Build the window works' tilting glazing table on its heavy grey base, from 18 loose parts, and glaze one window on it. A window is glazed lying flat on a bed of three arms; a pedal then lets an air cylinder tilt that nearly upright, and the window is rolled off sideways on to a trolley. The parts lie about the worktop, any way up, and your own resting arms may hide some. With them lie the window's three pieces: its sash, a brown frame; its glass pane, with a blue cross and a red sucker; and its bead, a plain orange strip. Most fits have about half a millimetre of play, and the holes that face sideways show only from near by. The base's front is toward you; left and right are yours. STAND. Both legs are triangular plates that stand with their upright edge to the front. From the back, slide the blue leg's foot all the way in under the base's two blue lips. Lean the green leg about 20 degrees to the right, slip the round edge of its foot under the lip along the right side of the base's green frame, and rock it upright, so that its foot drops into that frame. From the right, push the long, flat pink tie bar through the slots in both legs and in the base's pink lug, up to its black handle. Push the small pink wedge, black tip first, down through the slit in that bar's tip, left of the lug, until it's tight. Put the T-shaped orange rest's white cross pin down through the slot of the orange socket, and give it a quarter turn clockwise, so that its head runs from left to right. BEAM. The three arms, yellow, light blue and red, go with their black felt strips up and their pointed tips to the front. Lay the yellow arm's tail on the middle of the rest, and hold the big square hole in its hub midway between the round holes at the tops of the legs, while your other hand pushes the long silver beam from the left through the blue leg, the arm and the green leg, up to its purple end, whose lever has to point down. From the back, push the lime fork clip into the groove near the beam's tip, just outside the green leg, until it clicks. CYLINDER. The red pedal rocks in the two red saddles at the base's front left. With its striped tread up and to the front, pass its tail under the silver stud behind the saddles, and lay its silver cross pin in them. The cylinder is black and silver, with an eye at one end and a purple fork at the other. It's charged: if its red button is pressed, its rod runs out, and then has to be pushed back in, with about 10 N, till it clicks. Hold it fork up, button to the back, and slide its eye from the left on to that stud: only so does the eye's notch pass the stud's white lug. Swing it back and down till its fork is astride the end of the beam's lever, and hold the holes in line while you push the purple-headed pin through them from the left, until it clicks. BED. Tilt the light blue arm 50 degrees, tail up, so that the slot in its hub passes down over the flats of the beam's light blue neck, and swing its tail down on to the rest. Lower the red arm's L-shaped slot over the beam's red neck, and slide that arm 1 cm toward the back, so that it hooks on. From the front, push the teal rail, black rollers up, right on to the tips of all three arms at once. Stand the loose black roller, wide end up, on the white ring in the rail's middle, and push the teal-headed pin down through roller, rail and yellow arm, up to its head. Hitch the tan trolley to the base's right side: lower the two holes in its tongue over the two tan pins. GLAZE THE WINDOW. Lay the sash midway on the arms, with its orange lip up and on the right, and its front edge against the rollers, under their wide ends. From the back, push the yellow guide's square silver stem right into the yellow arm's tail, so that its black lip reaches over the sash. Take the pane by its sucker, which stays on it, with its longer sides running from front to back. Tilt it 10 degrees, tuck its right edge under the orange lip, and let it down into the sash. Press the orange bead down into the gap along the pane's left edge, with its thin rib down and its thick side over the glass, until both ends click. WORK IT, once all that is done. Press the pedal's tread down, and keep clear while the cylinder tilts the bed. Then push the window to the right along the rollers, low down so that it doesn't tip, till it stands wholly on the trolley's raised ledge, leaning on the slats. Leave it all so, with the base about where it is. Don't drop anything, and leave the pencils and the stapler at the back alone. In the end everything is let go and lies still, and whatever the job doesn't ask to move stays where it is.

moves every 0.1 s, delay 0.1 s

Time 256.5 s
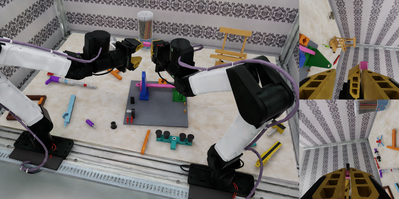C543 R495621453457504590490599491004 L486626449574520564515402513042

L509478511504499494500
L510478511503500494500
R498500499 L511479511504500494500
R497500498 L509479509503500494500
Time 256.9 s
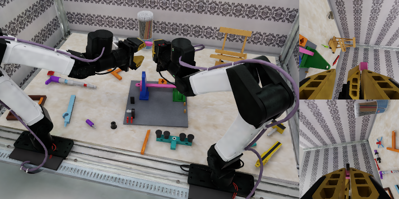C543 R497621454459504591490599491004 L488626451574519564514402513042

R495500497 L507479508503500494500
R493500496 L505479507503500495500
R493500497 L505479507503500495500
R494500497 L505479507503500495500
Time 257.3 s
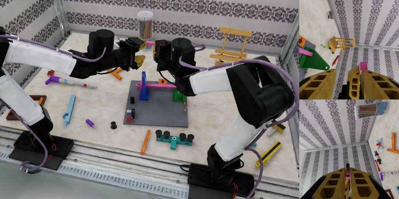C543 R498621455460504592489599491004 L489625451574519564514402513042

R493500496500497499496 L504480506503500495500
R492500496500496499496 L502484505503500496500
R495500497 L501492502502500497500
R509500504500504499496 L500502499
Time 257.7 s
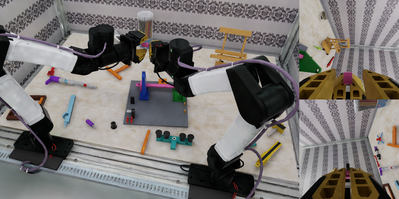C543 R492621452453504588490599490004 L490619453574512566508401509042

R512500506500506499496 L500506498
R511500506500506499496 L499507498
R510499505501505499496 L499507498
R509499505501505499496 L499507498
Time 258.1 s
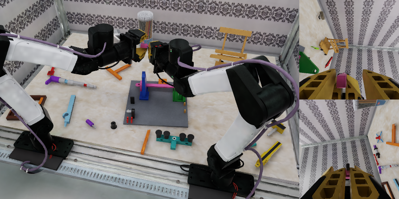C543 R493621452454505588490599489004 L490618454574512566507401509042

R507498503501504500496 L499507498
R504498502 L499507498
R502498501 L499507498
L499506498
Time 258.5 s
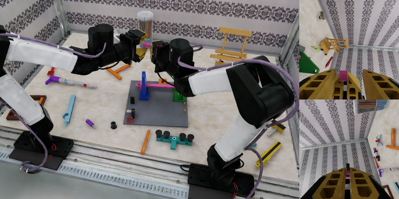C543 R495621453456505590491599490004 L490619453574512566508401509042

L500503499
hold
hold
hold
L500501500500500501460
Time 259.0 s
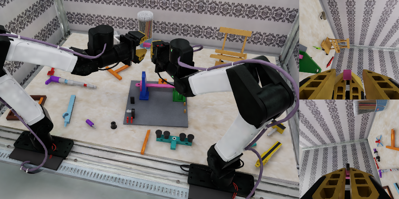C543 R495621453457505590490599490004 L490620453574513566508401510042

L500501500500500501460
L500501500500500501481
L500499500500500500490
L500499500500500500490
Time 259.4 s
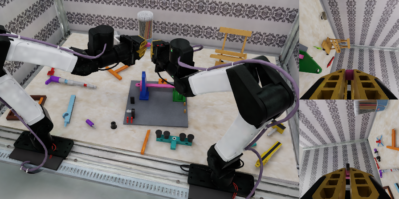C543 R495621453457504590490599490004 L490620453574513566509401510011

L500499500500500500490
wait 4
R499500500500500500514
R499501499500500500512
R499501499500500500509
hold
hold
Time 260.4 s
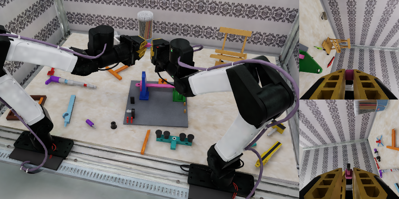C543 R495621453457504590490599490016 L490621453574514566510401510011

hold
R504500491
R509500483
R513500475
R514500472499500500500
R512504479497501498500 L499488499500500501490
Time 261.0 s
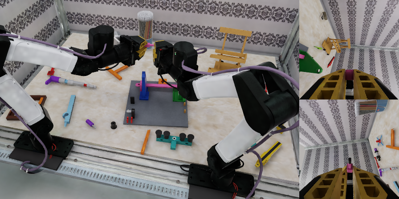C543 R499619447457501590489599493016 L490621453574514566510401510011

R509509486496501496500 L499478498501501502490
R508515496495502492500 L495469497503503509490
R510518501494502487500 L490465495506504515490
R516520507494503481500 L488471494510507520490
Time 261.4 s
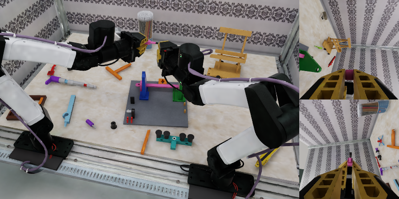C543 R501619445458503591492599493016 L490614453575517564515402509011

R521519510495504476500 L487484495512508524490
R524514511495503473500 L488498497512510527490
R523510510495501471500 L489502497513511527490
R525509508494500470500 L489500498514512526490
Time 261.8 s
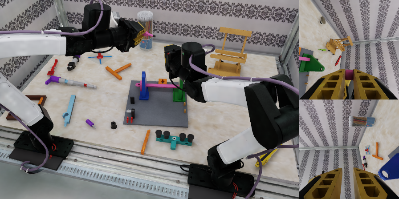C543 R509625449467516593514598488016 L488609452576527560536407495011

R527510506493499470500 L489499498514513525490
R528511503492498470500 L490499498514514524490
R529510502491498471500 L490502498514514523490
R529509499490496472500 L491507498513515522490
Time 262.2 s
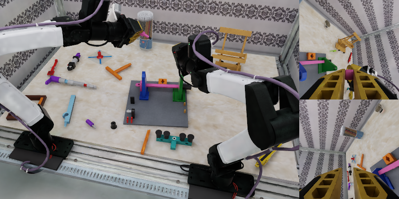C543 R520627452477530593541590481016 L485607452576536555554419478011

R529507496489496473500 L492510498512515522490
R530508493488495474500 L493511499512516522490
R530508490487494474500 L495512500512517521490
R531508487486493475500 L495516501511517521490
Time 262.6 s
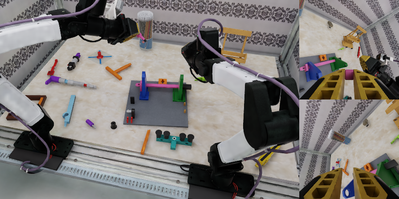C543 R531629453486542590562574474016 L482609451575544549564434461011

R531507484486492475500 L495518501511518521490
R530506480485491476500 L495517500511519520490
R530506477484490477500 L495516500511520519490
R529504473483489478500 L495517500511521518490
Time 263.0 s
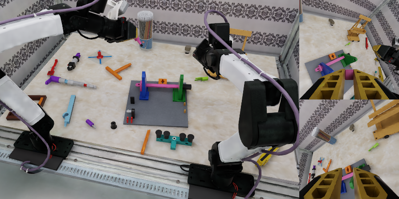C543 R542631450495555583578554469016 L481613452574554541567451444011

R529504470482488479500 L496518501510522517490
R527503465481486480500 L496520501510522516490
R526503461480486482500 L496520500510523515490
R523502456479484484500 L496520500510524514490
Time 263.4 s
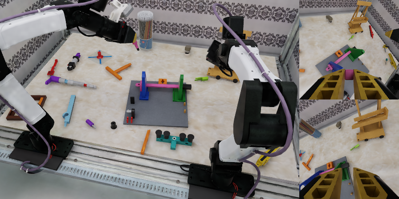C543 R554631443503567574589531468016 L479618453572561533560468427011

R520501453478483485500 L497519500509525512490
R516499449478482487500 L498520501509526511490
R513498447478482489500 L498521501509526510490
R510497449480484492500 L499523501509527508490
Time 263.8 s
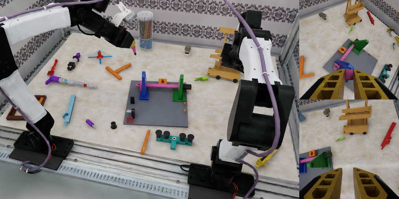C543 R564630432508578562596511475016 L478623454571567523545482413011

R506495452482485495500 L499524502509527507490
R501495456484486497500 L500526503509528505490
R498495460486488499500 L501528504508528504490
R494496465488489501500 L502534505507527503490
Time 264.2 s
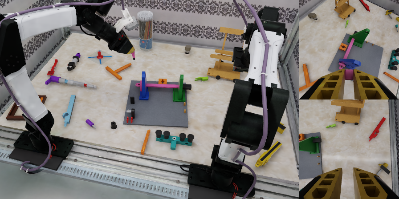C543 R570627422509585552599500483016 L477631456570570512523493403011

R492496468489491502500 L503539506506526502490
R491496472491492503500 L504543507505522500490
R490496475492493503500 L505545508504518499490
R490497479494495504500 L505535506503513498490
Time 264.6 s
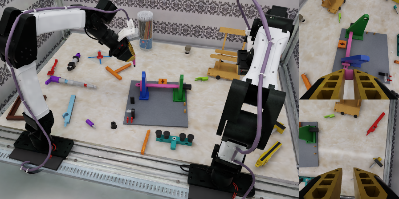C543 R571626416508588546599496489016 L478642460570572501503499400011

R489497481495495504500 L506535504501509498490
R489497483495496504500 L506533503500507497490
R489496484496496504500 L504529502499505498490
R490496487497497504500 L503529500498504498490
